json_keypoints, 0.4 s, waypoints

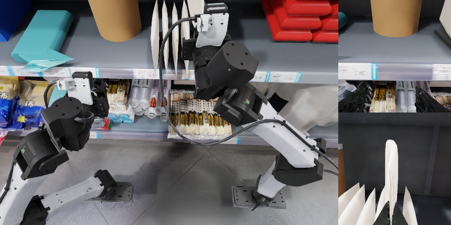R 293 -16 606, 98 8 17, 8 -100 1, 2. L 209 269 452, 98 0 -18, 0 -100 0, 50. Camera -148 39 915, 51 3 -86, 4 -100 -1
{"right": {"points": [174.8, -25.9, 585.6, 291.7, -4.5, 605.8, 293.5, -26.9, 606.1]}, "left": {"points": [91.4, 269.0, 473.4, 209.4, 234.3, 451.8, 209.4, 304.0, 452.1]}}

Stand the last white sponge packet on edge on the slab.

{"right": {"points": [173.9, -31.1, 512.1, 291.9, -17.4, 531.6, 292.6, -37.4, 531.2]}, "left": {"points": [91.3, 268.9, 473.4, 209.4, 234.1, 451.8, 209.4, 304.0, 452.1]}}
